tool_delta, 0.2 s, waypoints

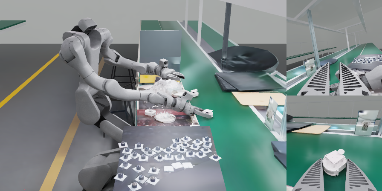R 409 809 1871, 90 38 19, 20 0 -98, 73. L 243 591 1949, 53 -3 -85, -84 15 -53, 29. Camera 818, 0 34 94, 100 0 0

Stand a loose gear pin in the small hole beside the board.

R500500500500500500525 L500500500500500500501
